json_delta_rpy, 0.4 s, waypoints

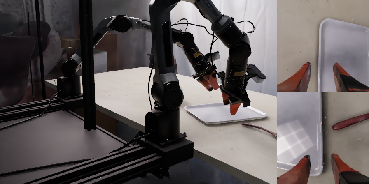R 271 -311 75, 31 28 -91, -32 -87 -37, 34. L 414 -116 76, 27 -48 -84, -32 -86 39, 33. Camera -560 -901 377, 59 77 -26, 79 -61 0

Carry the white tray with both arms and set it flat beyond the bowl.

{"right": {"position": {"x": 2.7, "y": 0.6, "z": -1.2}, "rotation": {"roll": 0.0, "pitch": -0.4, "yaw": -0.5}, "grip": 0.34}, "left": {"position": {"x": 1.6, "y": 0.1, "z": -5.4}, "rotation": {"roll": 0.7, "pitch": -0.4, "yaw": 0.2}}}
